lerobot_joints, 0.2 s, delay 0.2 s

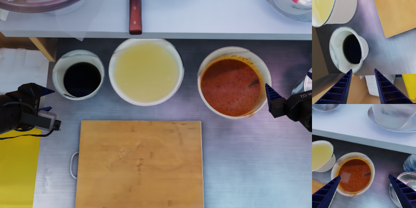R joints -18 -46 -27 -132 -60 90 -83, 440 -307 303, 78 24 -58, 29 -96 0, 103. L joints -83 96 -103 -107 -64 -19 10, 427 301 134, 42 -39 -82, -80 26 -54, 50. Camera 195 -4 973, 26 1 -97, 2 -100 0
{"right_j1.pos": -18.2, "right_j2.pos": -46.1, "right_j3.pos": -27.3, "right_j4.pos": -132.0, "right_j5.pos": -60.0, "right_j6.pos": 90.2, "right_j7.pos": -82.8, "right_grip.pos": 100, "left_j1.pos": -82.7, "left_j2.pos": 95.8, "left_j3.pos": -103.4, "left_j4.pos": -107.1, "left_j5.pos": -64.3, "left_j6.pos": -18.7, "left_j7.pos": 9.7, "left_grip.pos": 48}

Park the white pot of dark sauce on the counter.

{"right_j1.pos": -18.2, "right_j2.pos": -46.1, "right_j3.pos": -27.3, "right_j4.pos": -132.0, "right_j5.pos": -60.0, "right_j6.pos": 90.2, "right_j7.pos": -82.8, "right_grip.pos": 100, "left_j1.pos": -85.0, "left_j2.pos": 87.9, "left_j3.pos": -98.4, "left_j4.pos": -101.9, "left_j5.pos": -81.6, "left_j6.pos": -31.7, "left_j7.pos": 5.9, "left_grip.pos": 40}
